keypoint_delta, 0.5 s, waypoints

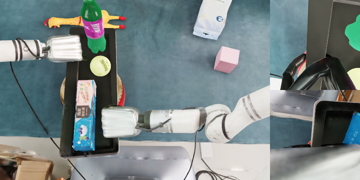R -57 724 248, -14 98 11, -98 -12 -15, 18, tips -14 98 113, -31 115 139, -31 76 88, -43 82 70, -59 83 58. L -211 720 480, -1 100 2, 99 0 13, 37, tips 25 92 118, 47 124 139, 41 79 87, 54 83 72, 65 79 56. Camera 863, 0 89 45, 100 0 0

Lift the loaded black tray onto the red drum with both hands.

R500500501519503503480498497t500500501i500501501 L500502501521500503478500495t501499501i500501500
